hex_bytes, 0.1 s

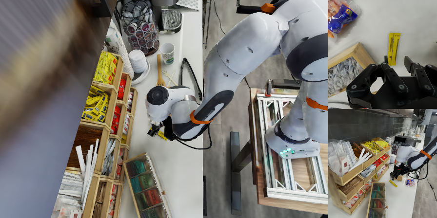R -127 861 342, -13 99 6, -54 -2 -84, 42. Camera 932, -11 88 46, 99 12 0

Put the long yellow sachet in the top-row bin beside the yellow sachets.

7FC80480D7FE80880385F
